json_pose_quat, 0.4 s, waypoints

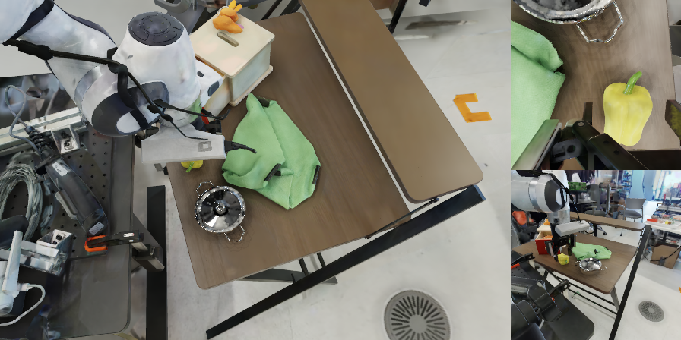R 464 58 36, 0 0 -100, -100 -4 0, 71. Camera 564 -344 749, 4 45 -89, 100 -7 1
{"arm": {"position": [0.464, 0.058, 0.036], "rotation": [0.001, 0.722, -0.692, 0.000], "gripper": 0.071}}

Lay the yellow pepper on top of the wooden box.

{"arm": {"position": [0.466, 0.061, 0.025], "rotation": [0.001, 0.715, -0.699, 0.001]}}
